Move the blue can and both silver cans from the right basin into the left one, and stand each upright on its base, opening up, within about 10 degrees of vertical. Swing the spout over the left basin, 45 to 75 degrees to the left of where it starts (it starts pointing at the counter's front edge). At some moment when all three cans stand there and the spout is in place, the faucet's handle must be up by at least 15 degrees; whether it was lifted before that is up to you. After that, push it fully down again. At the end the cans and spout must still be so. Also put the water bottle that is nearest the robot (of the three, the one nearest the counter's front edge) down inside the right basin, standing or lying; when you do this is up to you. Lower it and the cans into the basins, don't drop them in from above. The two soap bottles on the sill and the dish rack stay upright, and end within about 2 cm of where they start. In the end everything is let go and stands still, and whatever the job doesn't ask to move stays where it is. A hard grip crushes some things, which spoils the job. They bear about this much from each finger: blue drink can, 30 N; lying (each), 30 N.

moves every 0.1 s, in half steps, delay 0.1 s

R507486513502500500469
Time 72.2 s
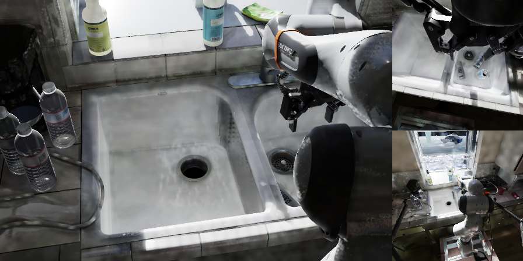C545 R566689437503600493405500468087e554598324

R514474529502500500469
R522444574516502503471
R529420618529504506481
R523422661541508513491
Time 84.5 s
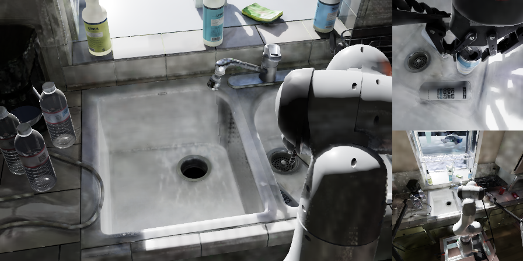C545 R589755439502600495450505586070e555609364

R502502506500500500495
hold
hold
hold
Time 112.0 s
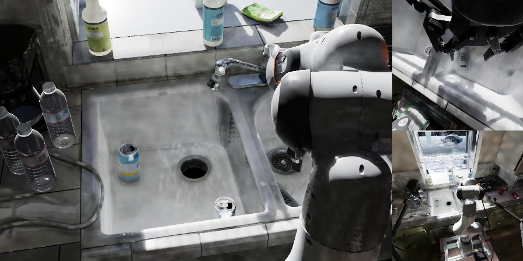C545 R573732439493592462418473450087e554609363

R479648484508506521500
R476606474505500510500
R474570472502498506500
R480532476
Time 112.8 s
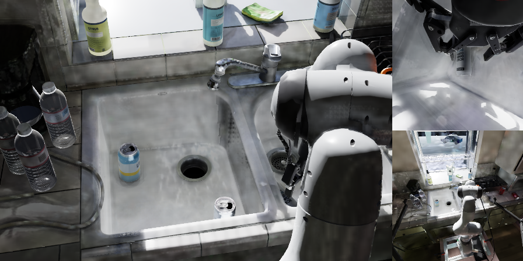C545 R570758439481592466419466452087e556618375

R494494478
R494492478
R494492480
R497492484
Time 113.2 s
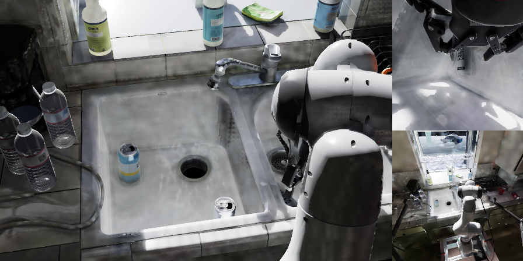C545 R570758438481592467420466451087e556617374

R497494490
R498496496
hold
R500502504
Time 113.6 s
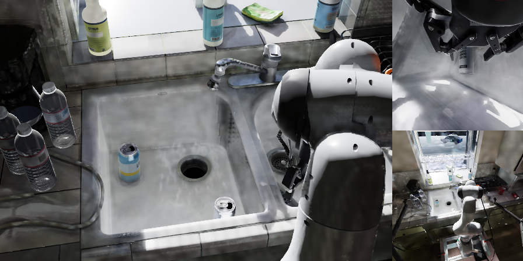C545 R569757436480592467420466451087e556615372

R500504504
R500504504
R500504504
R502504504
R502504504
R502504504
R502504504
R502504504
R500504504
R500504504
R500504504
R500502504
hold
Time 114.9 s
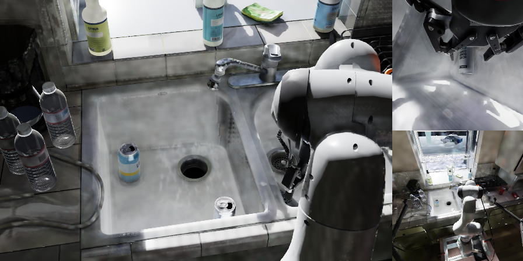C545 R569757436480592467420466451087e556615373

hold
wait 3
R498508494
R495516492
R491536487500498500500
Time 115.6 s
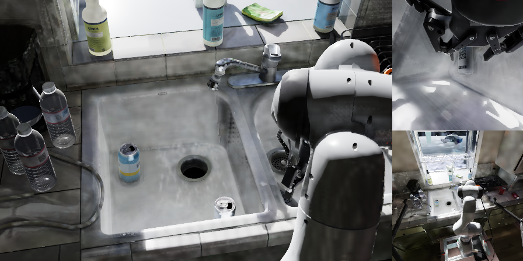C545 R569758437481592467420466451087e556616373

R487552483502496500500
R486564477
R486568471
R488556473
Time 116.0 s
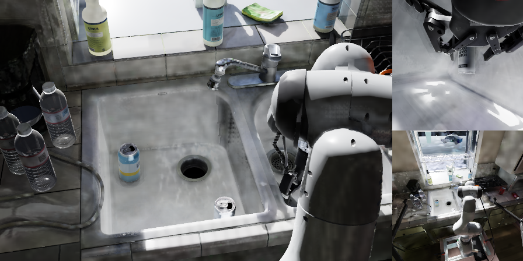C545 R568764435481592467420466450087e556618376

R492544477
R495524484
R497510490
R500500494502498502468
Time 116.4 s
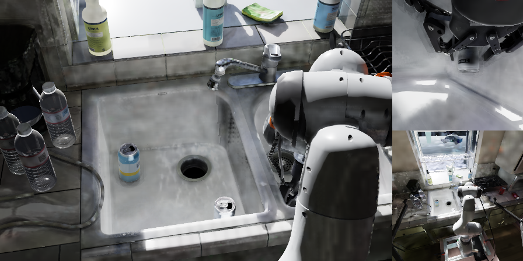C545 R566771433481592466420466450087e556621379

R500498494502498502468
R499498492502498500471
R499496492500498500481
R500496494500500500491
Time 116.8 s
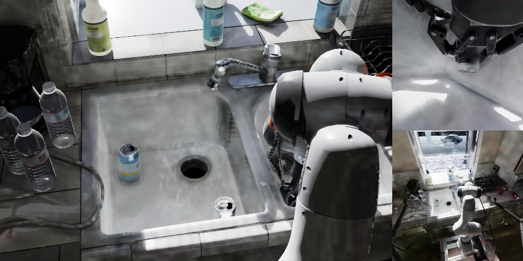C545 R566772433481592467421466449061e556621379

R500494496
R500494496
R500494498
R500494500
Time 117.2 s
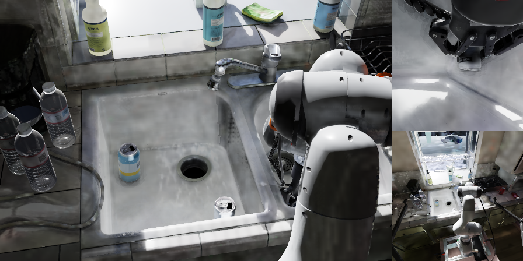C545 R566772432481592467421465449056e556621379

R500496500
hold
hold
R502478504
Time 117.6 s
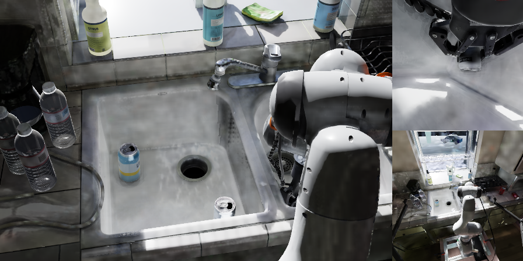C545 R566771432481593467421466449056e556620378

R505456508
R507436509
R508422505
R508438499
R508460495
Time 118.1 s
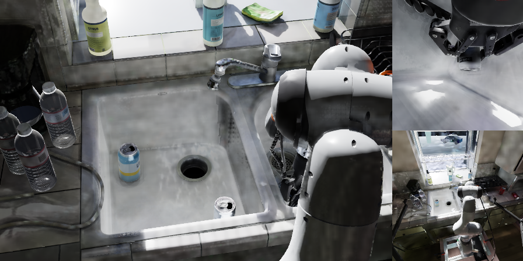C545 R566764435480593469421466449056e556617375

R507482491494498496500
R507496487492498497500
R507500487492498497500
R507500489492500497500
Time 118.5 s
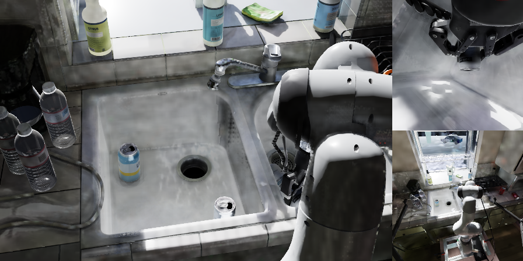C545 R566760435480593470422466448056e556615372

R506500494494500496500
R504500500
hold
R500500506
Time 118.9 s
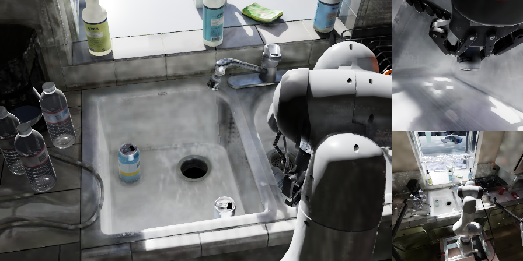C545 R567760433481592467421465449056e556615372

R500502506
R500502506
R500504504
R500504502
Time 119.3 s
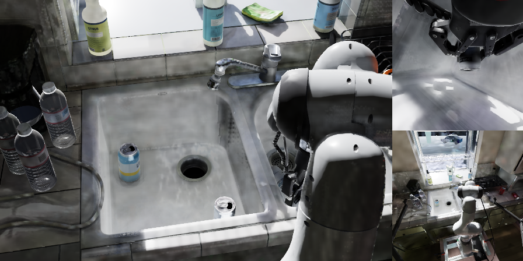C545 R567759433481592467421466449056e556615372

R500506502
R500504500
hold
hold
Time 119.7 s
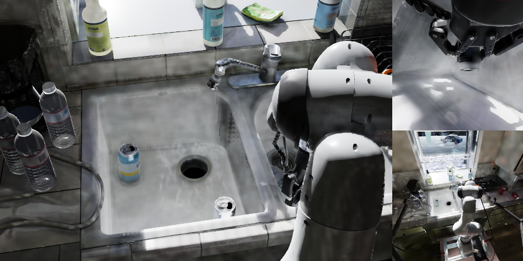C545 R567760434481592467421466449056e556615373

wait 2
R506478502
R514458501
R530408500
R542362499
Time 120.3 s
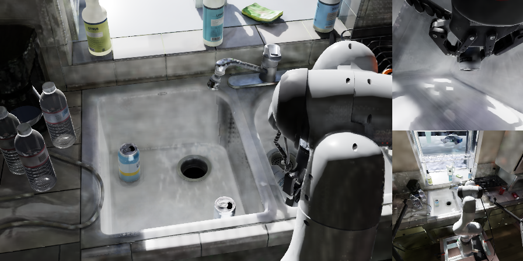C545 R569758434481592466421465449056e556615372

R544320495
R539296491502498500500
R519292482494490494500
R500296474485482491500
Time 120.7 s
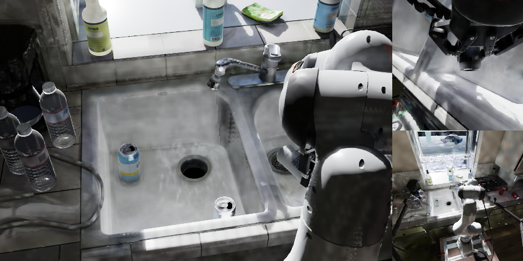C545 R576735435483592464422465449056e556609363

R461322469475474484500
R429346467468470478500
R393388466466472473500
R373418466466474471500
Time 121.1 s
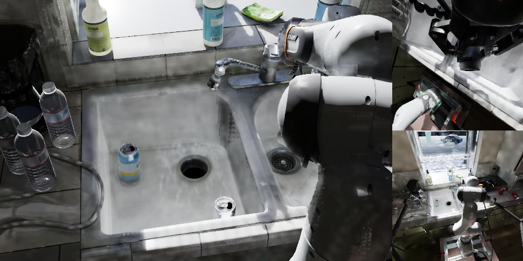C545 R571707430495587451425464444056e553604354

R361448465466480471500
R359466465465484469500
R357486469465490469500
R355500471465494469500
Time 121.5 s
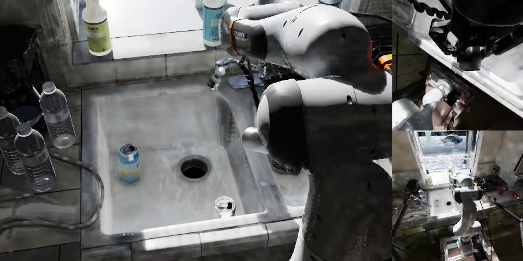C545 R549697423514576436425466443056e546605356

R352512476465500469500
R346520476465506469500
R336532477464514471500
R330538477464520473500
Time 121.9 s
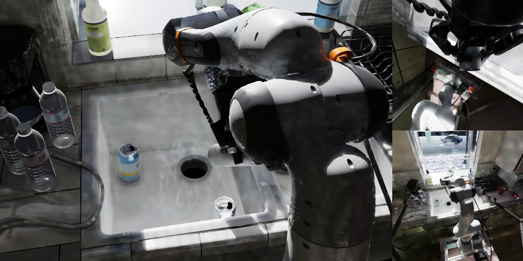C545 R527697416527560425420471447056e537611365

R328550482462526473500
R328558484460530471500
R332570487458538471500
R337580491456542473500
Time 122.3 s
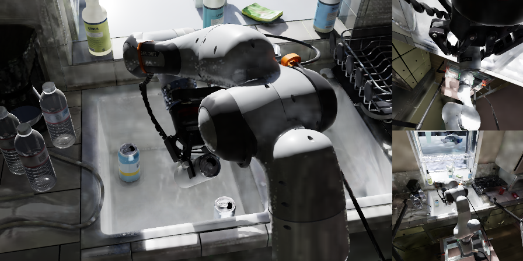C545 R502704410526541412410477463056e527625379

R349592498454548476500
R360598503452552478500
R378606508452554480500
R393608513455556484500
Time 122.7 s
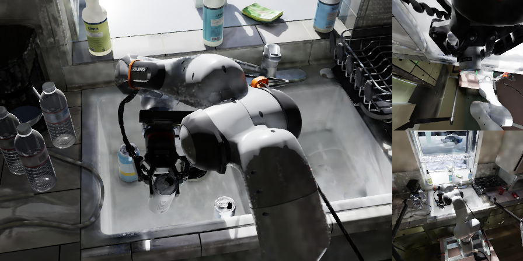C545 R479718406508517402402486489056e520646391

R411610515457556489500
R421612518461556491500
R436602523469550494500
R446590524476542498500
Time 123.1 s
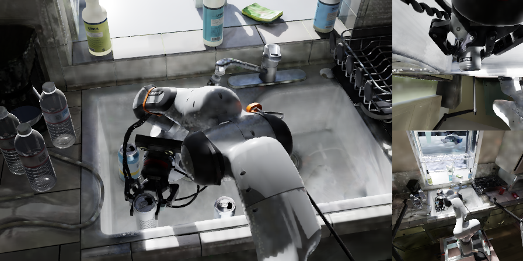C545 R467736405483495402402496517056e520666397

R458568523484532501500
R462552523490524501500
R466538523496518502500
R470530522500514502500
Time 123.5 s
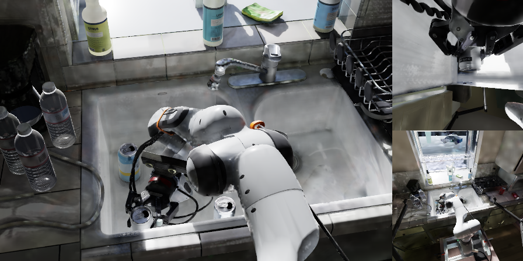C545 R464748405471486405404500529056e522678399

R472526522502512504500
R474526522502510504500
R476522522500510504500
R477520520500510504500
